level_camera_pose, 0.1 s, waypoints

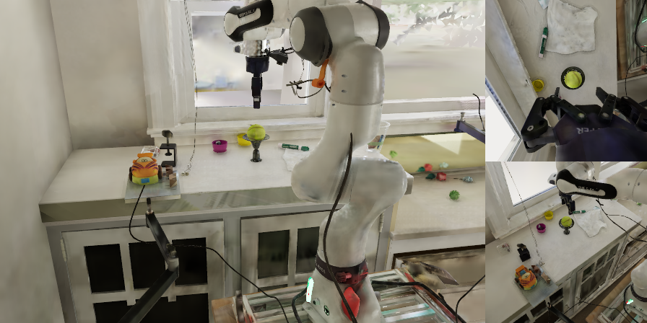R 49 324 1370, 1 100 0, -7 0 -100, 87. Camera 523, 0 36 93, 100 0 0
R512581592501600500493500400087

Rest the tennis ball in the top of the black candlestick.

done
